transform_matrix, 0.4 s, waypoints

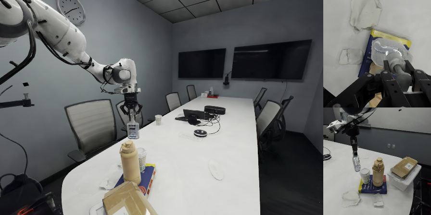R 649 44 373, 2 1 -100, 64 -77 1, 26. Camera 104 -516 653, 81 52 -27, 53 -85 -1
matrix: 0.770 0.637 0.021 0.649 0.637 -0.771 0.009 0.044 0.022 0.006 -1.000 0.373; gripper: 0.026

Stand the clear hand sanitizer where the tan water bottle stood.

matrix: 0.748 0.664 -0.003 0.653 0.664 -0.748 0.003 -0.107 0.000 -0.005 -1.000 0.354; gripper: 0.008
